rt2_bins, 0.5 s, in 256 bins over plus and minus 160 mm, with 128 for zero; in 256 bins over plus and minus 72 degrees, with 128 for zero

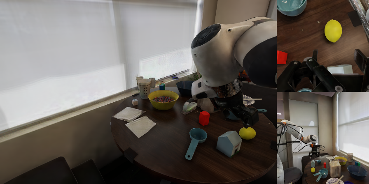R 357 105 104, -22 -50 -84, -92 38 2, 68. Camera 299 616 407, 68 -62 -39, -70 -71 -8

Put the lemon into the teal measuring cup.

0 122 106 116 130 127 125 60
